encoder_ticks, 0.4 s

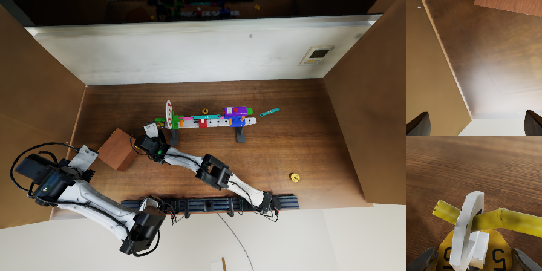R joints 64 148 120 -13 39 32, 382 287 88, 83 25 -50, 27 -96 -4, 48. L joints 60 69 81 -69 0 86, 140 496 292, 26 47 -84, -35 -77 -54, 62. Camera 40 22 909, 35 0 -94, -3 -100 -1
2772,3728,3415,1905,2496,2412,48,2734,2829,2965,1265,2051,3031,62

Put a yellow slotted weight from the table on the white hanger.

2772,3737,3405,1924,2496,2412,36,2734,2829,2965,1265,2051,3031,63
